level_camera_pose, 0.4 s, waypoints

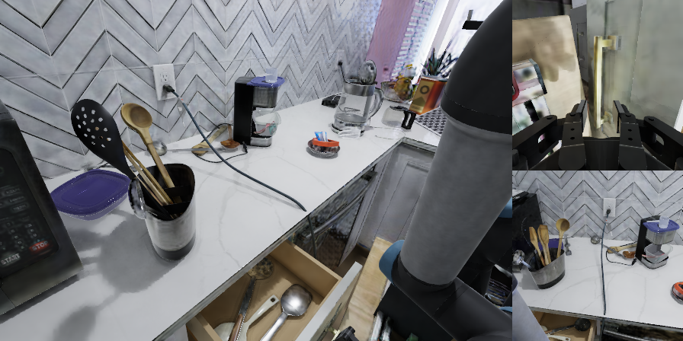R 207 562 221, -28 82 49, -60 -55 58, 31. Camera 464, 3 53 85, 100 -6 0
R552641305472582549440445558031

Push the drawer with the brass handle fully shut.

R552642305472582550440444558031
